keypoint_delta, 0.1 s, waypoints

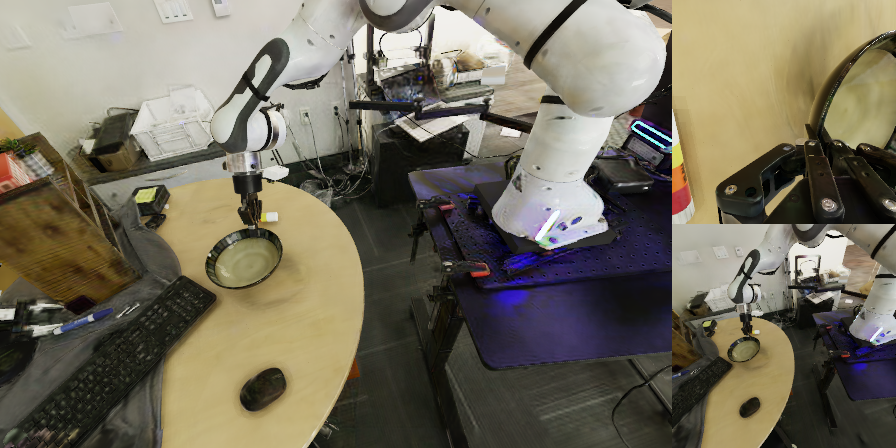R -288 588 579, -2 87 -50, -2 -50 -87, 7. Camera 661, -7 70 71, 100 10 0

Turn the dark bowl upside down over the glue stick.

R501484500503496492503502504
